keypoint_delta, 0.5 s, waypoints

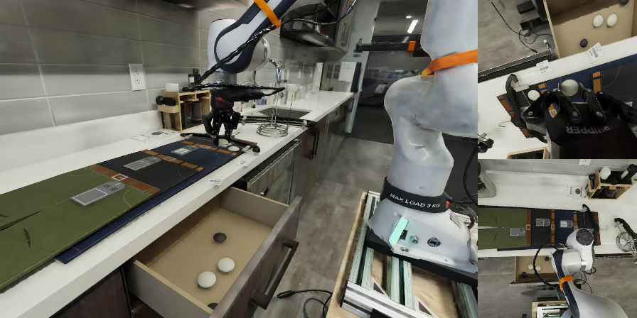R -49 234 737, 0 100 2, -74 1 -67, 43. Camera 523, 1 37 93, 100 -3 0

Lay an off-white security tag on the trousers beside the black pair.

R468515579481501498522500497
